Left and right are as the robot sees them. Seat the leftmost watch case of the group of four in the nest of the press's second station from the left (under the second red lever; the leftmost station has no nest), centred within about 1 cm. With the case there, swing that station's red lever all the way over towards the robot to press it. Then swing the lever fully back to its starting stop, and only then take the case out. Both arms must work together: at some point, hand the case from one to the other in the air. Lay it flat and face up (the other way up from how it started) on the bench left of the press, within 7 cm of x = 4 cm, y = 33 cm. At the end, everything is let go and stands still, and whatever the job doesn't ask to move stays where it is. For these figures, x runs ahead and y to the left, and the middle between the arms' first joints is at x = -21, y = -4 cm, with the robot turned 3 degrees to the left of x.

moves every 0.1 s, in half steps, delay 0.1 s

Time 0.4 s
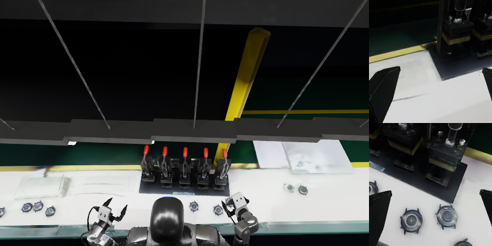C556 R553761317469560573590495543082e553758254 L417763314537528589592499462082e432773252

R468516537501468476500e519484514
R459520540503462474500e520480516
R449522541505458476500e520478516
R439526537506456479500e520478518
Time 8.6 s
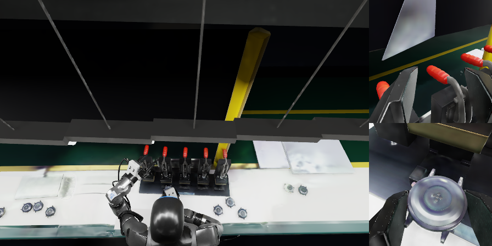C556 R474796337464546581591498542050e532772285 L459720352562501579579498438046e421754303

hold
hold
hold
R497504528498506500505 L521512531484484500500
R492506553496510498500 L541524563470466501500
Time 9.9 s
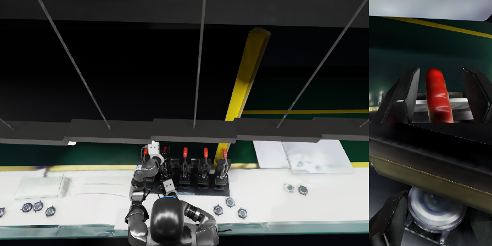C556 R472798349469547583593498536050e525771292 L473736375530544585591461488042e440747317

R505504507 L504516504479494473500e524510501
R505504507 L504502502491498487500e518504502
R505504507498502498524 L500496500500500498495
R505504507498502498524 L496492502504498500495
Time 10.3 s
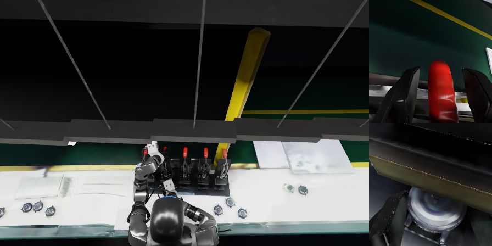C556 R472798350469547583593498536054e525771292 L474740375534550579585447497041e444749316

R506504505498502500515 L498490500504498500490
R504504502 L498490500504500500490
L500492500502500500490
L502494500502500500490
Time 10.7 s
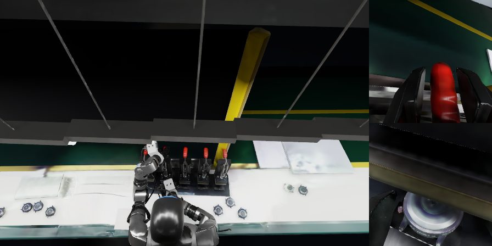C556 R472799350470547583594498535072e524771292 L473740375533550580585447498029e444749316

L502496500500500500490
L502500500500500500490
L502500500500500500490
L502500498500500500495
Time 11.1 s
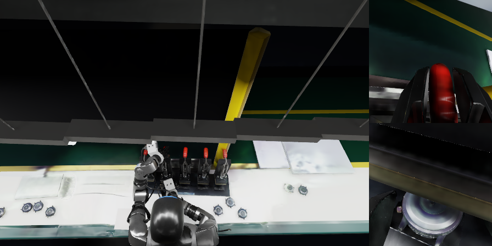C556 R472799350470547583594498535072e525771292 L473739375533549580585447497023e444748317

L502500500500500500495
R503498488 L502500500500500500495
R507496477 L502500500500502500505
R511492455
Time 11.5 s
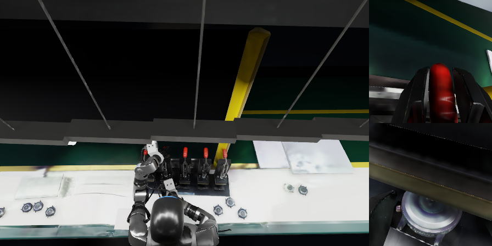C556 R473799350470547583594498535072e525771291 L473739375533550580585447498023e444748317

R513490439
R525484438502484500500
R532478445504472500500 Le514504500
R540478448506464503500 Le516504500
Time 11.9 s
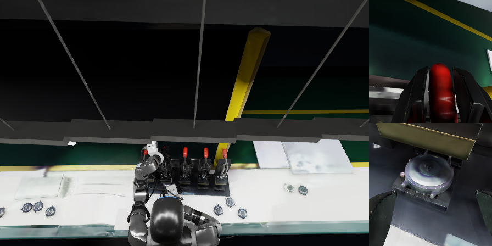C556 R478798341468548582593498538072e532771286 L473739375533550580585447498023e444748317

R533478443501462506500
R516482462501474506500
R498486480501488506500
R489494491500496504500
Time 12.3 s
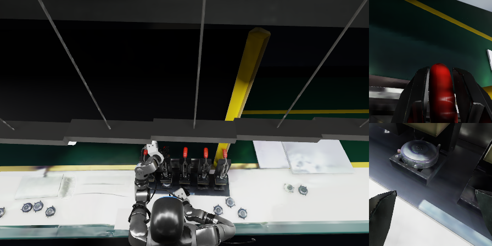C556 R484795335454546576585497553072e546766283 L473739375533550580585448498023e446749317

R497500494
R497502492
R499502494
R499502494
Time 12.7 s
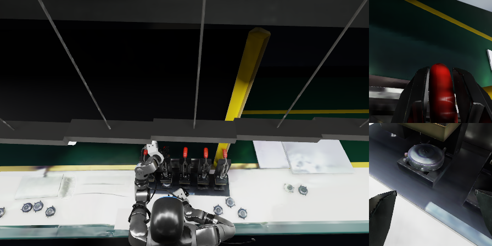C556 R483794334452545575584498554072e545766283 L473739375533550580585448498023e446749317

hold
hold
hold
hold
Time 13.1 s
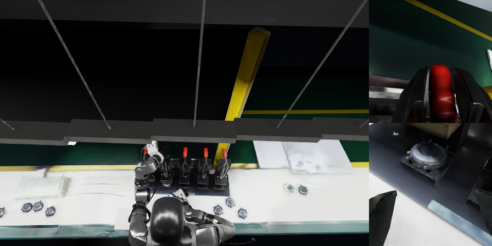C556 R483795334452546575584499555072e545766283 L473739375533550580585448498023e446749316

hold
L500480498522502499500
L502460496545504497500
L504440486565508497500
L504430478570510500500
L504428464574512504500
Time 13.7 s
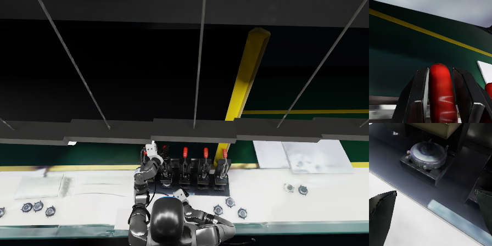C556 R483795334452546575584499554072e545766283 L473734375535528589584449483023e444754314

L503430452574514506500
L505440442574512508500
L505450438573512510500
L503462434573508512500
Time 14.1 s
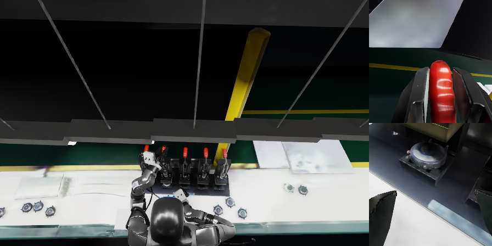C556 R483795334452546575584499554072e545766283 L473723367542490590583464458023e439762307

L504470430573508514500
L503484424573506516500
L503494422572504522500e487544420
L505512418565496533500e485536418
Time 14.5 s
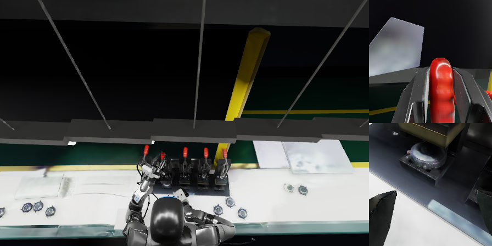C556 R483795334452546575584499554072e545766283 L473718355548457577583492444022e433770295

L505526418560488541500
L505542424558480541500
L506552432558476537500
L506560446561472529500
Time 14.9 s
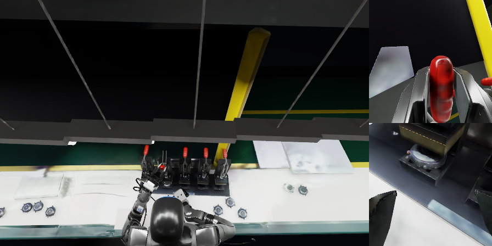C556 R483795334452546575584499554072e545766283 L473723342553443563584528454022e431775281

L507566457564472523500
L506560468559478515500
L507558477551484510500
L506540485529492507500
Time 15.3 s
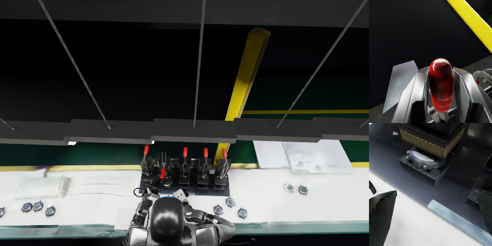C556 R483795334452546575584499554072e545766283 L473732336550427548586548483022e435777276

L507528491511498507500
L509526495497500510500
L509526495495500507500
L508526497493500507500
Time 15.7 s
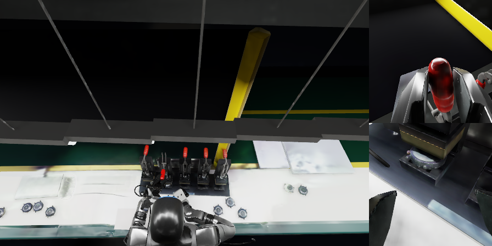C556 R483795334452546575584499554072e545766283 L473733335548422540587549492023e438778278

L508526497493502507500
L508524497493502507500
L508524497493502507500
L508526497493502507500
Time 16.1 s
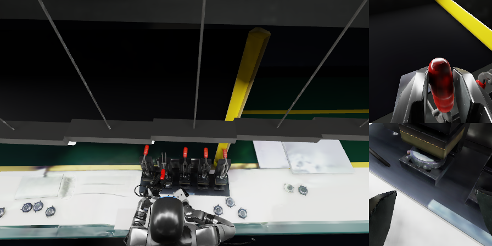C556 R483795334452546575584499554072e545766283 L473733335548422540587549492023e438778278

L508526497493502507500
L503530494491502507514
L499534494489500507510
L485540494486500500505
L472540495485500490500
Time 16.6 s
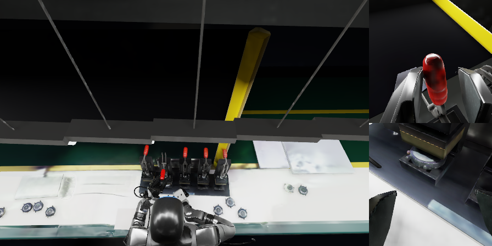C556 R483795334452546575584499554072e545766283 L473735334550424541586551490034e437778277

L474536497483500488495
L478524500483500486495
L484508500489498489490
L490504501493498493490
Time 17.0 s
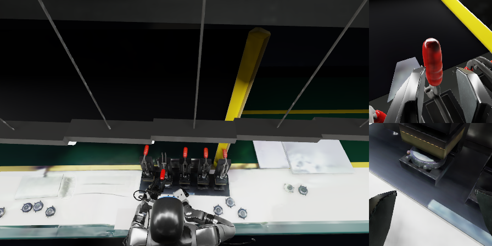C556 R483795334452546575584499554072e545766283 L470740333548425545587547485028e436778274

L495474506479506492490
L499446508465516488490
L498424520450524480491
L499418530442528475494
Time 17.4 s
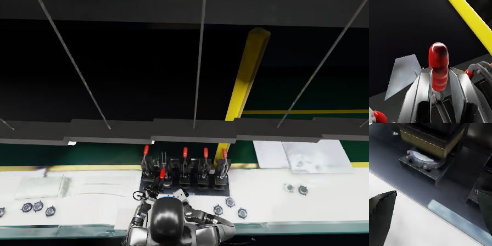C556 R483795334452546575584499554072e545766283 L470735334548429552588541475015e433777273

L501428546437524471500
L502438557435520468500e501492564
L501456566435512468500e519490583
L502474573433506470500
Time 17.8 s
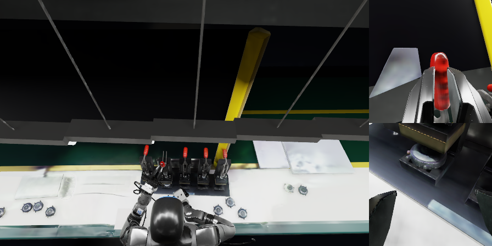C556 R483795334452546575584499554072e545766283 L470720343544441567588514454012e430774281

L501502583429498474500
L500522589426494478500
L498546590421488483500
L496558590421486485500
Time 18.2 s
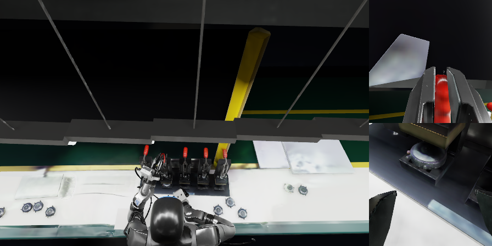C556 R483795334452546575584499554072e545766283 L471714356536460584587481454011e437769299

L497572580421486491500
L496582570420486495500
L497592558419486501500
L496598550421484503500
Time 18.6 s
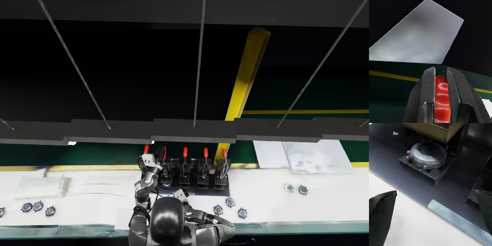C556 R483795334452546575584499554072e545766283 L471719368527493596587458473011e446760310

L496598538433482504500
L495592528445478504500
L496560514468484502500
L495534506483492504500
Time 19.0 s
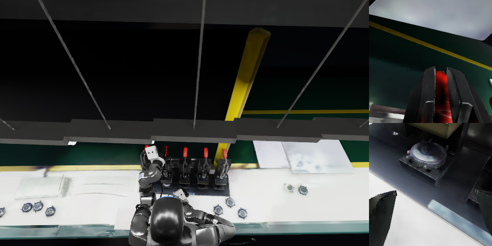C556 R483795334452546575584499554072e545766283 L471733374517527595588453497011e452755314

L498516500494498503500
L498512500
L498512500
L498512500
L498512500
L498512500
L498510500
R476506515498524500500 L500494496502510518506
R450510529498548500500 L501480492508522535506
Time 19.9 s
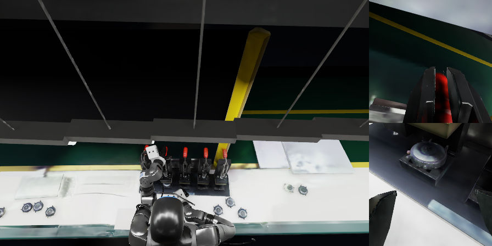C556 R483795334454546576585499553072e543767283 L470734375516531594589455500012e452755314

R447516542496548498500 L504466486513534546511
R470522551499540490500 L510454483517540546508
R489522557501522490500 L497452457526548533512
R489516557501512494500 L479458433534552518508
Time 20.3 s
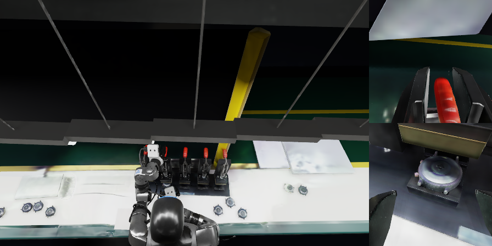C556 R473796340472547584595501531072e527773286 L469729373523529593597481482024e445750316

R498512552502504496500 L466456414542556503511e404520463
R491508543 L460452407545556495508e416524458
R497506528 L461454415541548495509
R496500514 L464456425535540492505
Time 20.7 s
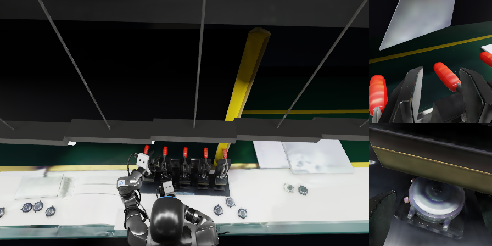C556 R472799348477547585596498528072e522772290 L464724359551512585586493449037e431752311

R497498506500500500491 L469470458523520495500
R495496506500500500491 L480482482513506495500
R496496504500500500482 L494488495506502497500
R498496504502500500482 L496490498
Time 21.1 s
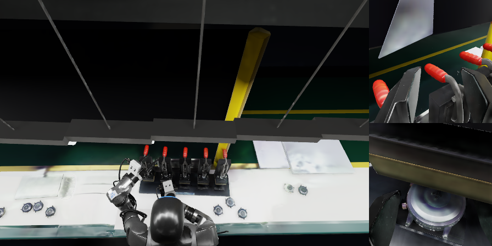C556 R472799349477547585596498528062e522772290 L460721352562503578578497438040e427754307

R500498502502500500482 L496492500
R498498502500500500482 L496492498
R500498502500500500482 L496494498
R500498502500500500491 L498496500
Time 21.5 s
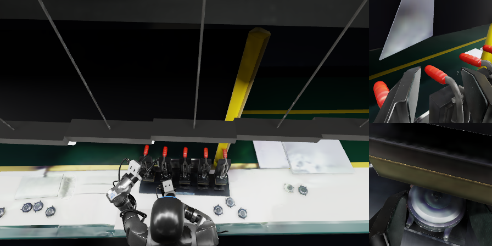C556 R472799349477547585596498528050e522772290 L460720352562501578578497438040e427754307

R500498502500500500491
R502498502500500500491
hold
hold
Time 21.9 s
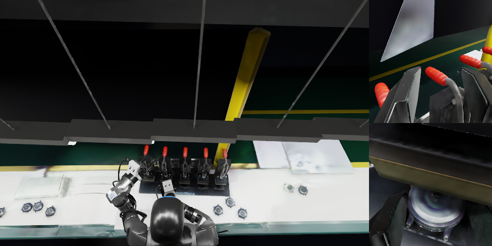C556 R472799349476548585596498528050e522772290 L460720352562500578578498438040e426755306

hold
R504484484502496500490 L481512476504504496508
R506470466504492500490 L461522451509510495508
R508450430507476511490 L442522429515514490513
R507440400508460519490 L439512421521518488509
R502412416505460545490 L450520422527524479512e490562372
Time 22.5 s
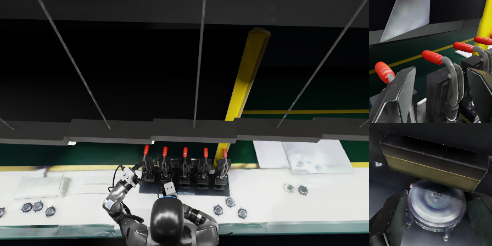C556 R475793343470544585594498534050e528771288 L453727344568498573573495432052e421762294

R485384440500462568490 L464530427531528475508e523564382
R480370467495470584490 L492542445532532469508
R486368480492476586490 L510548463532532467505
R479372490482482585490 L527556475526534469505
